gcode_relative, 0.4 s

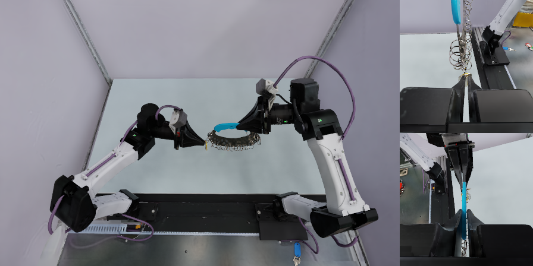R 192 -106 396, 11 96 -24, 98 -15 -15, 7. L 188 18 295, -11 -99 -7, -99 10 6, 3. Camera -184 8 967, 52 2 -86, 1 -100 -1

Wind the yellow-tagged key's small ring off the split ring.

T1 G91 G1 X-0.3 Y0.1 Z-0.1 A0.0 B0.0 C0.0 S0.0
T2 G91 G1 X0.7 Y0.9 Z0.0 A0.1 B-0.2 C0.1 S0.0
